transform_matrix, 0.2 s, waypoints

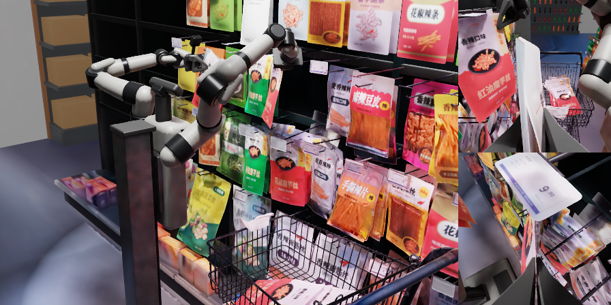R 412 -211 1406, 37 70 -61, 87 -50 -4, 1. L 302 102 1375, 3 -100 -6, -100 -3 0, 14. Base. Camera -882 -1603 1768, 57 75 -34, 80 -60 0
right matrix: 0.330 0.866 0.374 0.412 0.516 -0.498 0.697 -0.211 0.790 -0.037 -0.612 1.406; gripper: 0.001
left matrix: 0.003 -1.000 0.025 0.302 -0.063 -0.025 -0.998 0.102 0.998 0.002 -0.064 1.375; gripper: 0.014
base: 0.000 0.000 0.000

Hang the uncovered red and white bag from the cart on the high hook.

right matrix: 0.348 0.864 0.363 0.422 0.518 -0.500 0.694 -0.200 0.781 -0.054 -0.622 1.397; gripper: 0.000
left matrix: 0.002 -1.000 0.024 0.302 -0.064 -0.024 -0.998 0.102 0.998 0.000 -0.064 1.375; gripper: 0.000
